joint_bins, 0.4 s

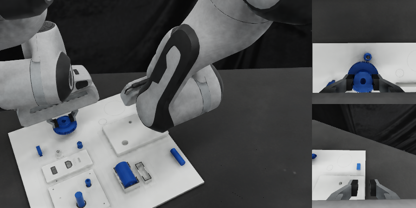R joints 21 28 3 -134 -1 190 44, 541 -12 92, 42 20 -89, 42 -91 -1, 21. L joints -14 24 10 -136 -11 159 27, 501 230 56, 0 1 -100, 39 -92 -1, 33. Camera -123 48 706, 71 -7 -70, -10 -99 0

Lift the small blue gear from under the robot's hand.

133 156 127 153 127 136 126 78 128 128 128 128 128 128 128 90
